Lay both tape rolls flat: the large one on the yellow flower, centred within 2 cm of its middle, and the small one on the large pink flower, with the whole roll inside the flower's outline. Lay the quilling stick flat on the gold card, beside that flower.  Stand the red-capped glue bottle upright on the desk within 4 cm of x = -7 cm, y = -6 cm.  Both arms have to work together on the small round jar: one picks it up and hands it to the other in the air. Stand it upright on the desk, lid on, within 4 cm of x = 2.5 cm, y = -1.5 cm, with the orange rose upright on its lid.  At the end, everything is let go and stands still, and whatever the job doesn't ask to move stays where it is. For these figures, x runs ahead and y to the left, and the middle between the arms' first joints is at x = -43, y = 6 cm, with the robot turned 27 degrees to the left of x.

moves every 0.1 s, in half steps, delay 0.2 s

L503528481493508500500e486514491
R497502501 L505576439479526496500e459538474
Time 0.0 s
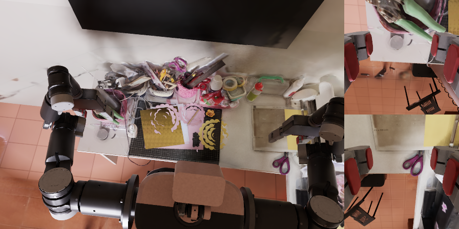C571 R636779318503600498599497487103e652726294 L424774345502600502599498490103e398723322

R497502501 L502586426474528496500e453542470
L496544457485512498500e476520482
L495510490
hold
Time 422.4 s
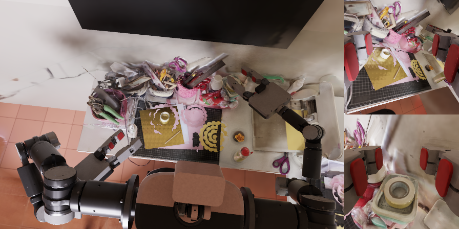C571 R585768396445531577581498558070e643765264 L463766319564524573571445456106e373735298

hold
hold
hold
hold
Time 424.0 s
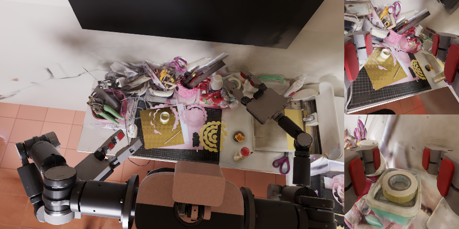C571 R585776395443521580581496559081e635770256 L463766319564524573571445456106e373735298

R498510499502500504500
R500508500
R500508500
R500506500
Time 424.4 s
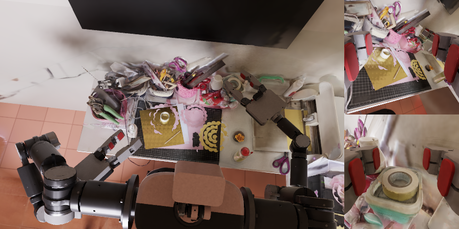C571 R585778395443518580581497559081e633771255 L463766319564524573571445456106e373735298

R500506500
R500506500
R500506500
hold
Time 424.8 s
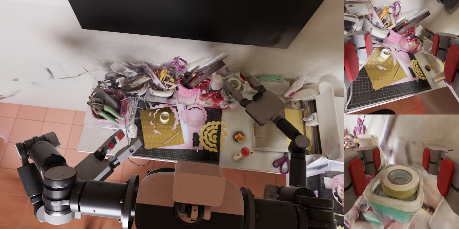C571 R585779395443518580581497559080e632771255 L463766319564524573571445456106e373735298

R500502500
R500504500
R500506500
R500506500
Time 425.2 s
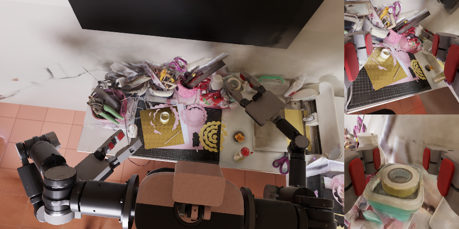C571 R585780395443518580581497559082e632771255 L463766319564524573571445456106e373735298

R500504500
R500504500
R500506500
R500504500
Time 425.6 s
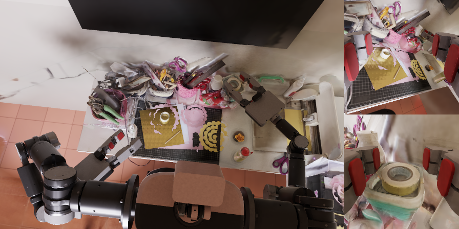C571 R585781395443518580581497559080e631771255 L463766319564524573571445456106e373735298

R500504500
hold
hold
hold
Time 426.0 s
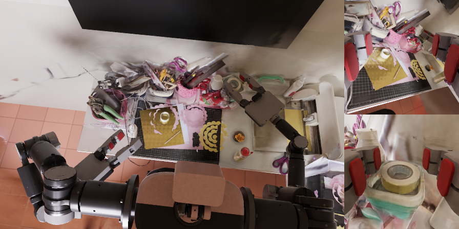C571 R585782395443518580581497559082e631772255 L463766319564524573571445456106e373735298

hold
hold
hold
hold
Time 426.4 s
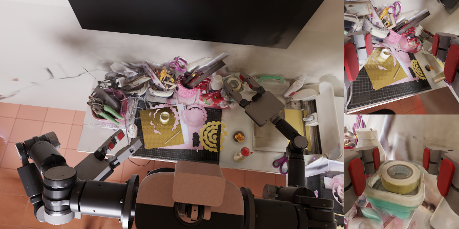C571 R585782395443518580581497559081e631772255 L463766319564524573571445456106e373735298

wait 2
R499502502501500498505
R497502501500500500505
R496502502
R496504502
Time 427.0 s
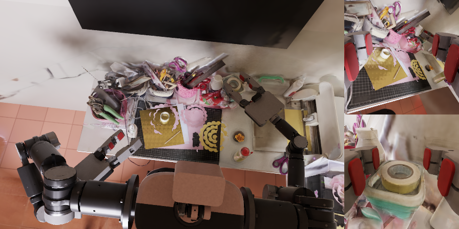C571 R585782395443518580581496559084e631772255 L463766319564524573571445456106e373735298

R499504502
R500506500
R500506500
R499504502
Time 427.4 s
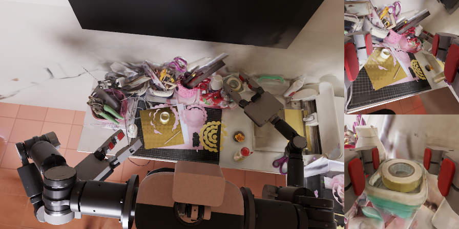C571 R584783395443518580581497559084e630772255 L463766319564524573571445456106e373735298

R499504502
R500504500
R500504500
R500504500
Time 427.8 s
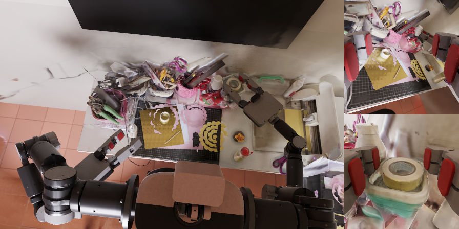C571 R584784395442518580581497559084e630772255 L463766319564524573571445456106e373735298

R500504500
hold
hold
hold
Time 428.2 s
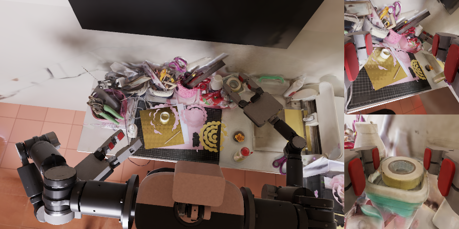C571 R584785395443518580581497559084e630772255 L463766319564524573571445456106e373735298

hold
R501502503
R501502503
R501502503
R499504502
R500504500
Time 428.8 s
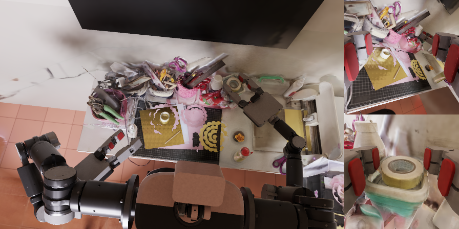C571 R584785395442518580581497559084e629772255 L463766319564524573571445456106e373735298

hold
hold
hold
hold
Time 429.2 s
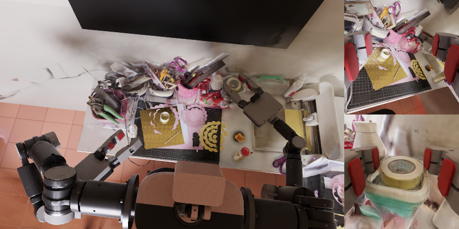C571 R584785395442517580581497559084e629772255 L463766319564524573571445456106e373735298

R500502500
R499502502
R502504501
hold
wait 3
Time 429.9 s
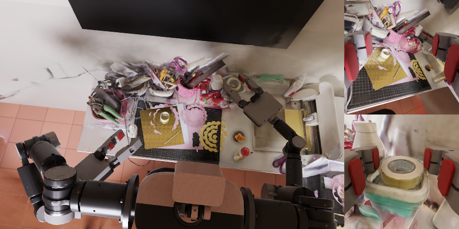C571 R584785396442517580581498559084e629772256 L463766319564524573571445456106e373735298

hold
hold
R500500500499500502500
R500500500498500503500
R500500500497502505500
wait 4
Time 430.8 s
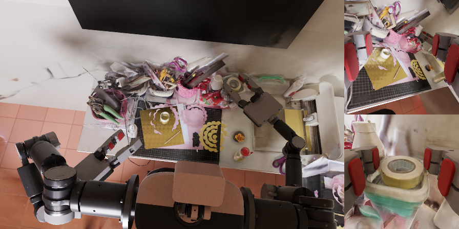C571 R585785396443517580581499558084e629772255 L463766319564524573571445456106e373735298

hold
R500500500498500503500
hold
R500500500498500503500
hold
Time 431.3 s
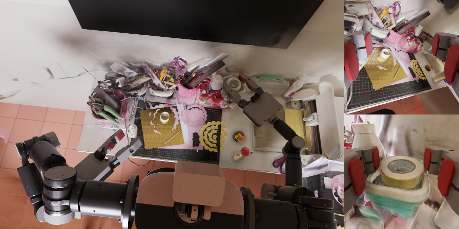C571 R585785396443517580581501558084e629772256 L463766319564524573571445456106e373735298

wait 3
R500500500500500500500
R500498500502500497500
R500498500503500495500
R500498500
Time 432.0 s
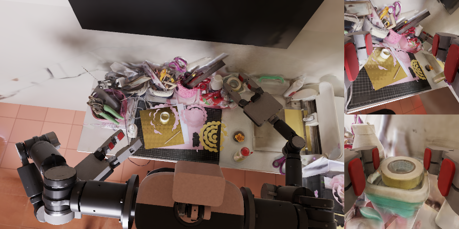C571 R585785396443517580581501558084e629772256 L463766319564524573571445456106e373735298

hold
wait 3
R500500500501498498495
R500500500501498498495
R500500500500500500496
